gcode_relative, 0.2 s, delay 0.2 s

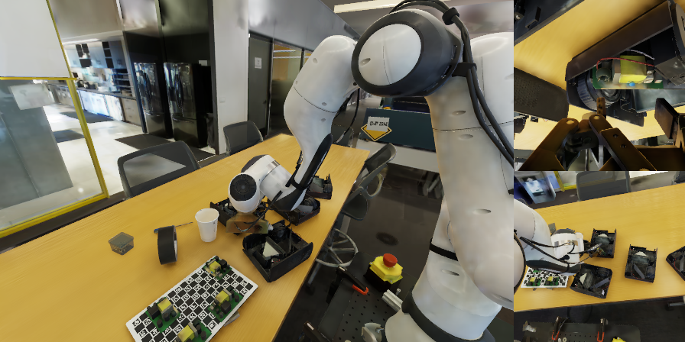R 598 -44 102, 46 -53 -71, 76 65 0, 49. Camera 117 462 603, 59 -68 -42, -74 -67 4

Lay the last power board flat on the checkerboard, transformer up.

G91 G1 X1.2 Y-1.2 Z-5.3 A0.0 B0.0 C0.0 S48.3
